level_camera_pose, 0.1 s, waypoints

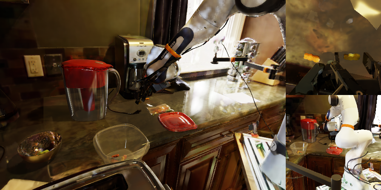R 0 394 864, -25 94 23, -66 1 -75, 48. Camera 409, 1 38 92, 100 -4 0
R500598466475594523434501425048

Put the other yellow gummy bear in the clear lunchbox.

R500598466475594523433500426008
